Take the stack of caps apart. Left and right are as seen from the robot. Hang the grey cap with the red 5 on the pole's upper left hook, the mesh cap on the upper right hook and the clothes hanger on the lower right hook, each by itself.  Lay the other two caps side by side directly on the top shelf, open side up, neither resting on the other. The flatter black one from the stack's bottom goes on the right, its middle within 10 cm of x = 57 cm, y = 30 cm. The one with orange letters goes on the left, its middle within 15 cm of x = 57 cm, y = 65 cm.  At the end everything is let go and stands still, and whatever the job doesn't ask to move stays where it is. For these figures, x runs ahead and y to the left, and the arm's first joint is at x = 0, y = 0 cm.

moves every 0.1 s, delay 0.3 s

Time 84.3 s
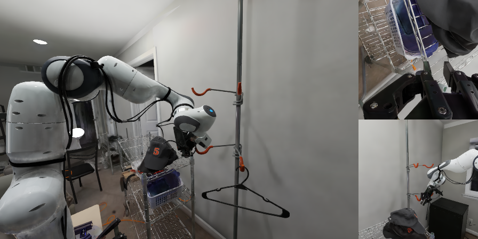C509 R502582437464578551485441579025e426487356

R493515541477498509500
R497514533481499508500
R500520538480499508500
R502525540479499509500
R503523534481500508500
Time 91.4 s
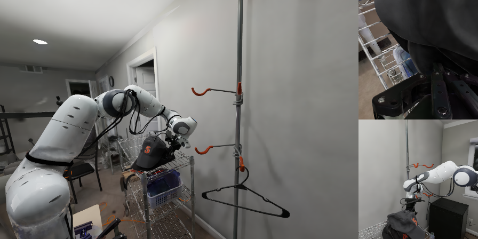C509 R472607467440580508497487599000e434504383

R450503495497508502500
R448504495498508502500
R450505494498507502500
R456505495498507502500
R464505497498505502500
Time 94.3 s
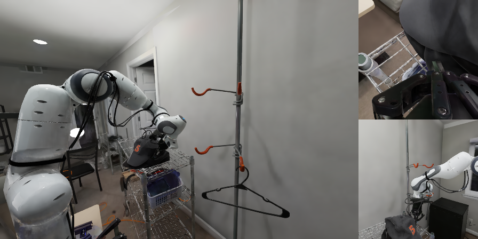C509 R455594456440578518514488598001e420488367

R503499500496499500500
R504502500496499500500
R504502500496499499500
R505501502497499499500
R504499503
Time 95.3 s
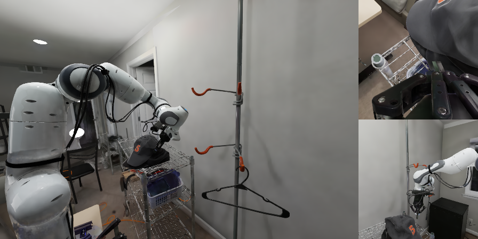C509 R458586454441579517513489599001e419487363

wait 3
R499499499514481496500
R499499499527464493500
R500500499526466493500
R501500498532458491500
R501500498536452490500
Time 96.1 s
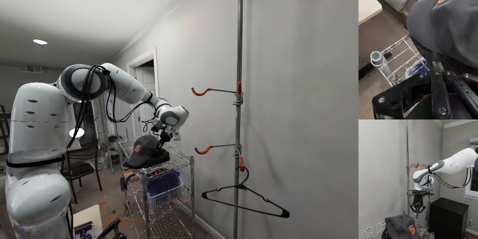C509 R458586454440579516501480598001e420487364

R501500498530460491500
R501500499534456490500
R501500499537451489500
R501500499531460491500
R501500499534455490500
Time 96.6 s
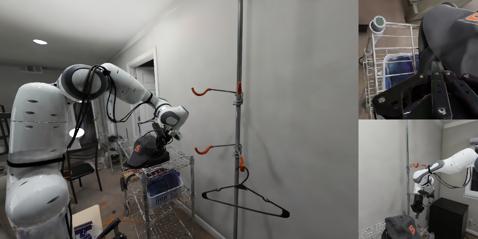C509 R458586454440579516453449572001e420487364

R501500500538451489500
R501500500531460491500
R502500500535456490500
R502500499538451489500
R502500499532459491500
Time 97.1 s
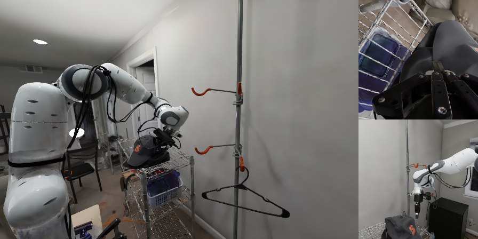C509 R457586454440578516422438511001e421487363

R502500499535455490500
R501500500538451489500
R501500500531460491500
R501500500521474494500
R502500500511486496500
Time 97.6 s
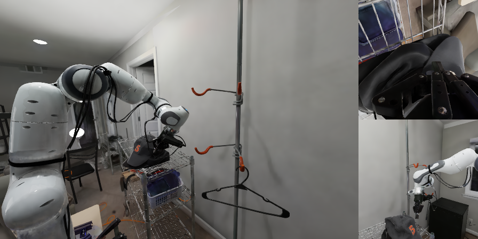C509 R457586454440578516429456446001e421487363

R502500500507493497500
R502500500504496498500
R502500500504497498500
R502500500503497498500
R502500501503498499500
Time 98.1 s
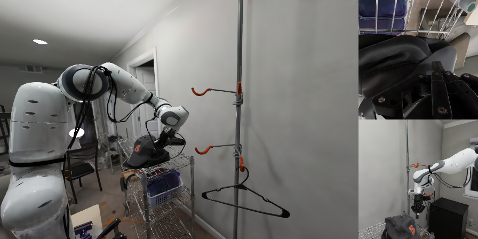C509 R457586454440578516440468427001e421487363

R496496492499494494500
R491492483495489489500
R487487477491485485500
R483483473490484483500
R480482472489484483500
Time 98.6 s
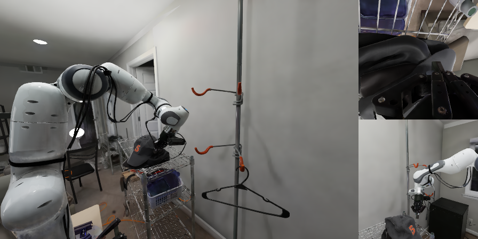C509 R458586452442581512444471422001e420486362

R479484470488485483500
R479486470488485483500
R479489470488485483500
R480490472488485482500
R480491472488485482500
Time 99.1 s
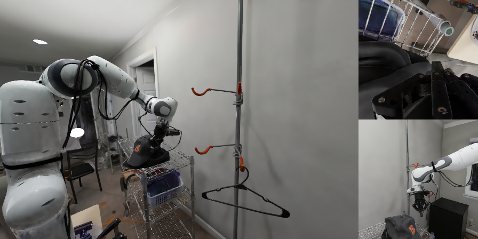C509 R454580443462592489458472414001e413483358

R479491474488485482500
R479492474489485482500
R480493476489485482500
R481494476490485482500
R481495477490485482500
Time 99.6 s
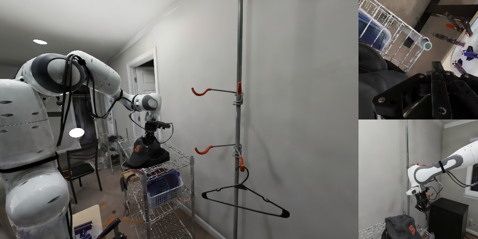C509 R449577435488595470472468409001e405481353

R482495478490485482500
R482496479490485482500
R483497480490485482500
R484499482491485482500
R485501484491484482500
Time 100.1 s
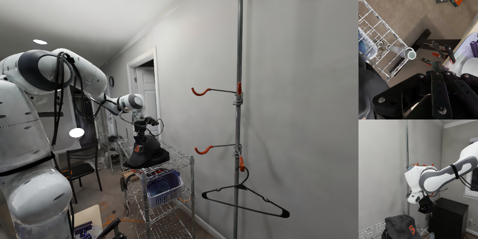C509 R444575430517589458486460409001e398480348

R485502485491484481500
R485503486491484481500
R485504488492484481500
R486505490492483482500
R488506491492483482500
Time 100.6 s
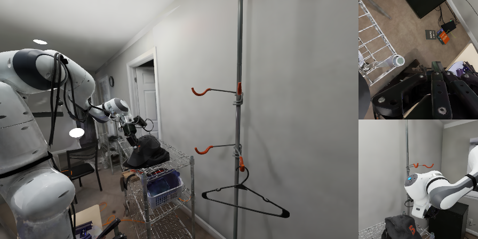C509 R440574426544578455496451413001e394480346

R488507492492483482500
R488508494492483482500
R488510497492482483500
R488513499492482483500
R489514500491482483500
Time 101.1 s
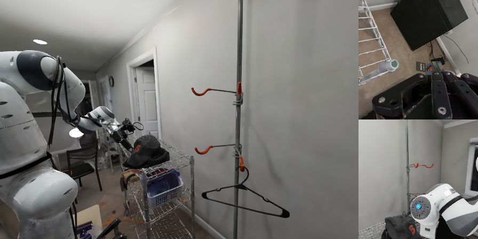C509 R435576425572558462506440420001e390480346

R489516501491482483500
R489517502492482483500
R488518504492481484500
R488518505492481484500
R488518505492480484500
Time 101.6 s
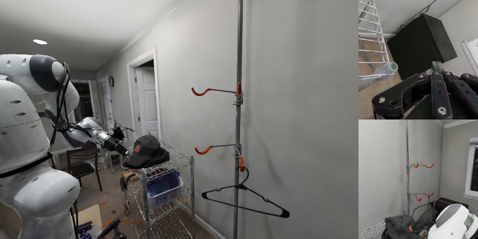C509 R431580426590537477512429431001e389480350

R488518506493480484500
R488519507493480484500
R488520507493480485500
R488521508493479485500
R488521509493479485500
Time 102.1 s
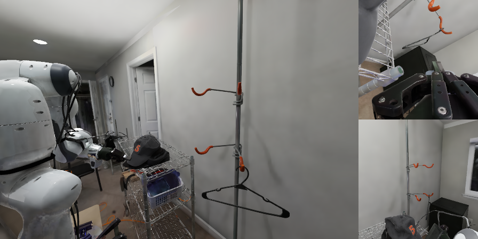C509 R427585430598517499514419444001e390482359

R487522510493478486500
R486523511494478486500
R486523511494479487514
R486523511495479487510
R488522510495481488524
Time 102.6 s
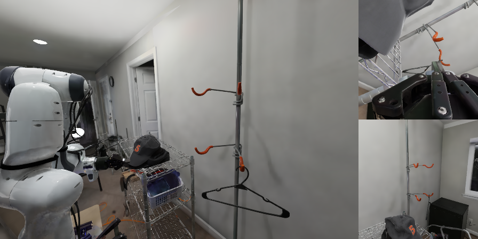C509 R423591435597501525512411457001e390486370

R490520509496483490515
R492518506497486492514
R494515504499488494521
R494512502500490495517
R495510501500491495517
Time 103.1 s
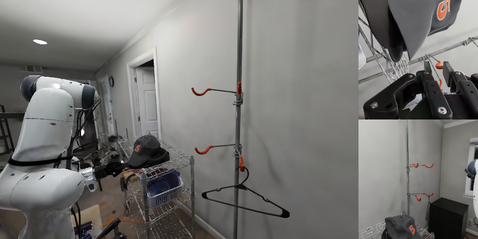C509 R419598441587491548508406467028e391492381

R495509500500492496509
R495509500500492496500
R496509499500493496500
R498507498500495497500
R500505496501497498500
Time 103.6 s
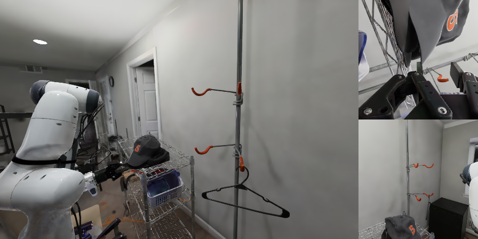C509 R416601443581488557507405470045e391496387

R501503496
R502501496
R502501496
R502501496
R501501496
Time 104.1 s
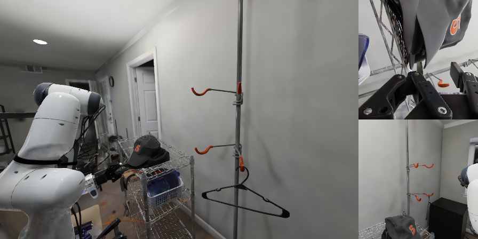C509 R415602443579487559506404471045e390497389

R500501497
hold
hold
hold
hold
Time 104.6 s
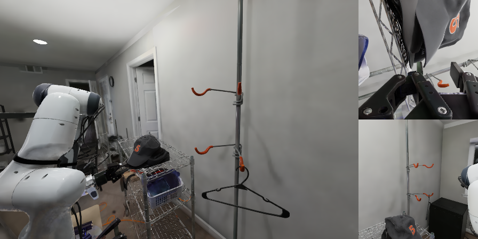C509 R416602442578485560506405470045e389498389

hold
R508499505499499501500
R516497510
R522496513499499502500
R526495513
R523495511498500503500
R520493509498500502500
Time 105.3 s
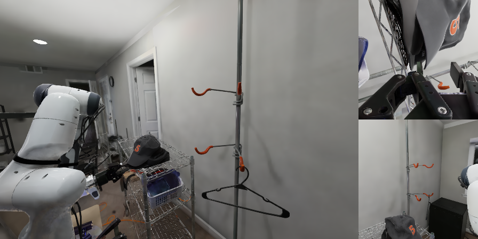C509 R418602444577484562505405469045e390498389

R517491508497499502500
R515489508497499502500
R515487508496500501500
R512489505496500501500
R508492503496501501500
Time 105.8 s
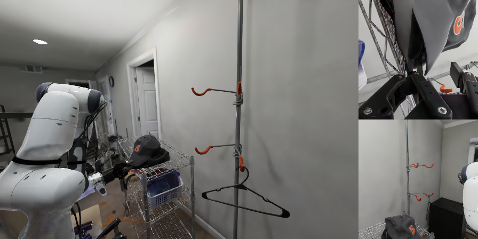C509 R424601448577485562508406468045e393496387

R505495501496500501500
R503497501496500500500
R503498501496500500500
R503499501496501500500
R503498501
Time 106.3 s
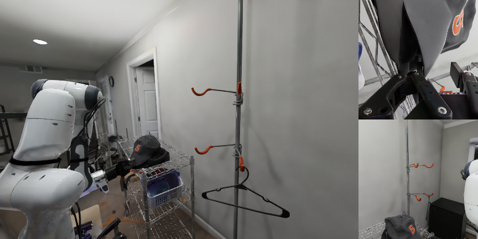C509 R426598449577485562508406468045e394493383

R502497501
R501498501
hold
hold
R498501500
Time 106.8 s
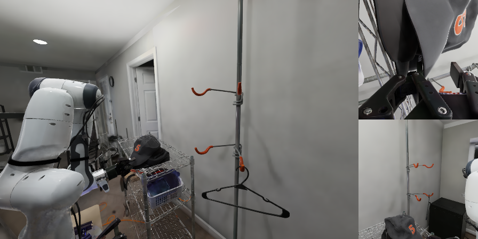C509 R428598449577487562508405471045e394492381

R498502500
hold
hold
hold
hold
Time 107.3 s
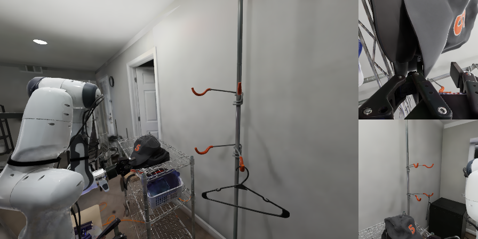C509 R427598450577487562508405471045e394491380

R500496500501500500480
R500491500501500500480
R500487500501500500464
R501482499501500500473
R502484499500500500479
R501489498499500501484
R500496498499500501485
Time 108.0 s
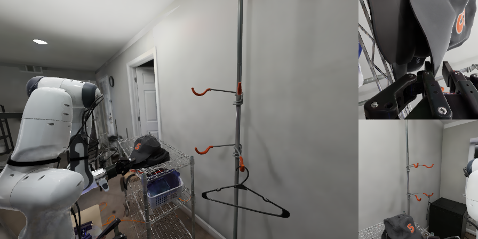C509 R427596450577486562507405470017e394491379

R500500498499500502486
R499502498499500502486
R499503498
R499503498
R499504498
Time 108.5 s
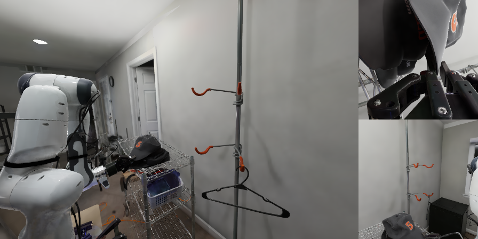C509 R427592450577485562507405469014e394488375

R499504498
R499504498
R499504498
R499504498
R499504498
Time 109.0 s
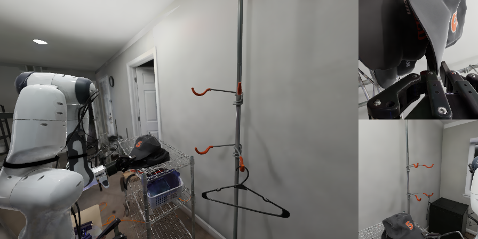C509 R427592450577486563508405470014e393488374

R499504498
R499504498
R499504499
R499504499
R499485502
R500465506
R501447509499502500490
R502430511501502499490
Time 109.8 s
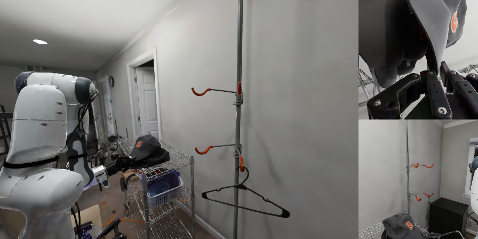C509 R428592450577487563508405470014e393486370

R504421511502506498490
R506419509503509498489
R507420508503514498491
R509421509503518498493
R509421511503520498493
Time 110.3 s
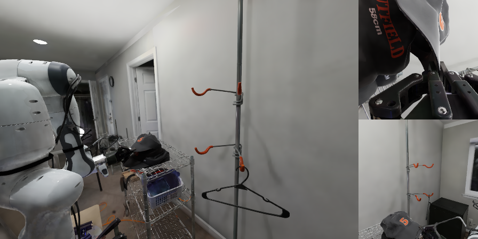C509 R427575455579490560509404473008e390481352

R510422513503521499494
R509443509503516499494
R510462504503512498494
R511478499503508497494
R512486496502507497494
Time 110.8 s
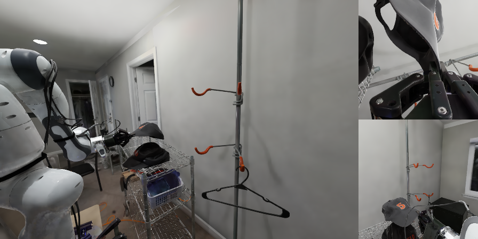C509 R427551459589490545504404472007e387480339

R511487495502507497494
R510487496503506497494
R509488497503505497494
R506492499502504498494
R504496500501503499494
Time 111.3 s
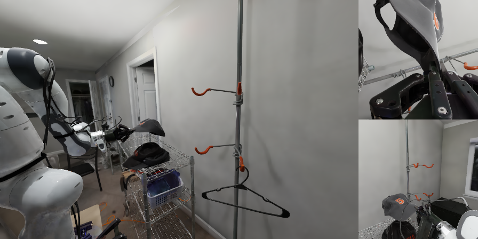C509 R428548459590490543503404471007e387480339

R502499501
hold
hold
hold
hold
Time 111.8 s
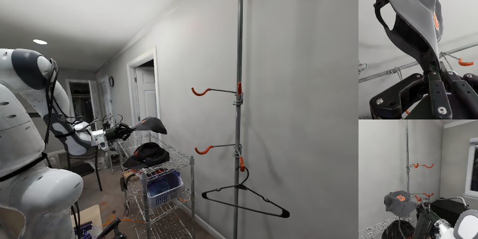C509 R430545459592487538500405469007e387480340

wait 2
R497487494509499500494
R496475488517499500494
R494464483525498500494
R491458479529497500494
R490456477530496500494
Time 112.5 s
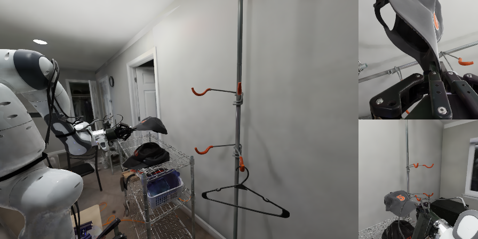C509 R430544458592486537499406465007e387480339

R491457475531495500494
R492457474531494501494
R493458473531494501494
R495471478523495501494
R496483483515496500494
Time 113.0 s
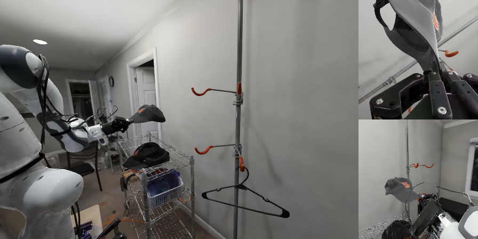C509 R428528453591474532501423436007e385480333

R497494488509497500494
R498500491506498500494
R498501493504498500494
R498501494504498499494
R498500495503498499494
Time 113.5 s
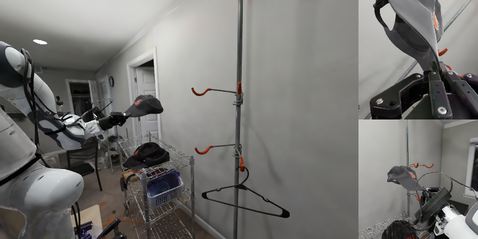C509 R427520449591470530503435424007e384481327

R498499496
R499499498
hold
hold
hold
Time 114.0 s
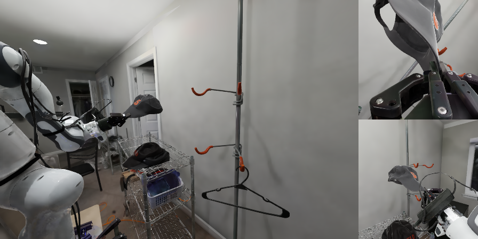C509 R427521447590468530504438422007e383481326

R500500502
R500500502
R500500502
R500500502
R500500502
R500500502
R500500502
R500500502
R500500502
R500500502
R500500502
R500500502
R500500502
R499488496508498501493
R498476491516497502493
R497464484523496503493
R497457479527496504493
R498455475529496504493
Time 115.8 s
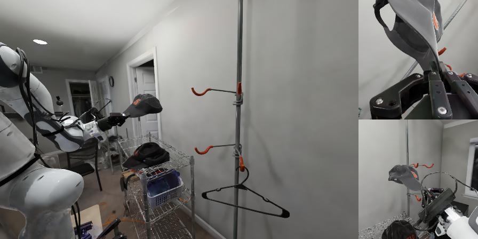C509 R426519447590468530506441419007e383482324

R499456473530496505493
R500458472530496507493
R501460472529496508493
R502463471529496509493
R502465471529495511493
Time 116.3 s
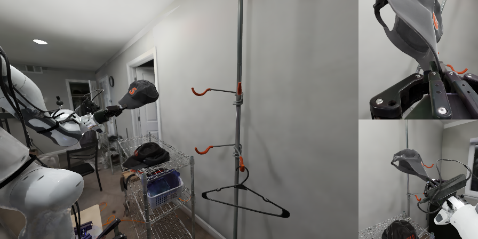C509 R425504441589463525514471405007e382484315

R503467472529495512493
R504468474528494513493
R505470476527494514493
R506471478527493515493
R506473480527493516493
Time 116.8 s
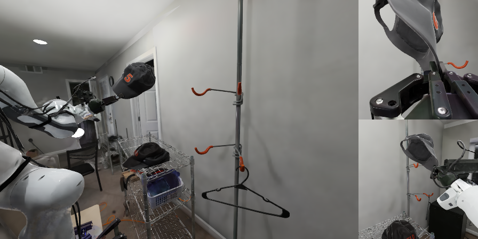C509 R425489433591463518522507403007e382487305

R507474481526492516493
R507475482526492517493
R508476483525492517493
R508477485525492518493
R508478486524492518493
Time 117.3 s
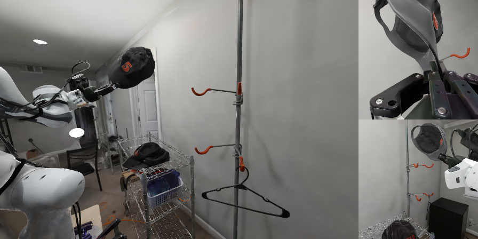C509 R426477426594470515526537411007e383491298

R509479488524491519493
R509480490524491520493
R509481492523491520493
R509481493523491521493
R509482495522492521494
